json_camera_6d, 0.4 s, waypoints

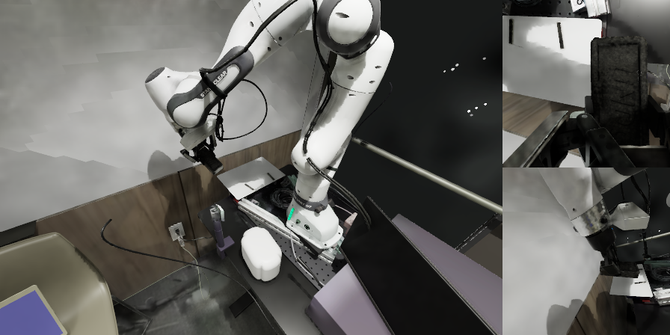R -170 -36 809, 27 63 73, -73 63 -28, 50. Camera 732, 0 -79 -61
{"arm": {"position": [-0.170, -0.036, 0.809], "rotation": [0.631, 0.457, -0.627, -0.728, 0.628, -0.276], "gripper": 0.050}}

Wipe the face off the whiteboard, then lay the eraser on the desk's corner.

{"arm": {"position": [-0.155, 0.062, 0.842], "rotation": [0.411, 0.301, -0.861, -0.891, 0.332, -0.310], "gripper": 0.010}}
